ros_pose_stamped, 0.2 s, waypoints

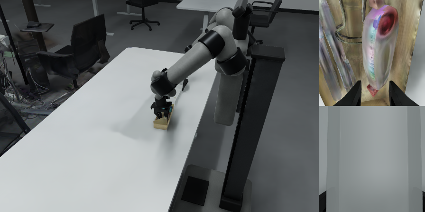R 312 -283 20, 0 50 -87, 100 -1 0, 74. L 289 59 30, -19 10 -98, -98 -6 19, 27. Camera -34 1058 870, 27 -77 -58, -95 -33 0
right_pose: {position: {x: 0.3124, y: -0.2829, z: 0.0196}, orientation: {x: -0.685, y: -0.681, z: -0.185, w: 0.183}}
right_gripper: {position: 0.0745}
left_pose: {position: {x: 0.2892, y: 0.0590, z: 0.0304}, orientation: {x: 0.721, y: -0.684, z: -0.105, w: 0.030}}
left_gripper: {position: 0.0272}

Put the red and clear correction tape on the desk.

right_pose: {position: {x: 0.3125, y: -0.2828, z: 0.0196}, orientation: {x: -0.685, y: -0.681, z: -0.185, w: 0.183}}
right_gripper: {position: 0.0680}
left_pose: {position: {x: 0.2822, y: 0.0601, z: 0.0304}, orientation: {x: 0.722, y: -0.682, z: -0.109, w: 0.037}}
left_gripper: {position: 0.0266}
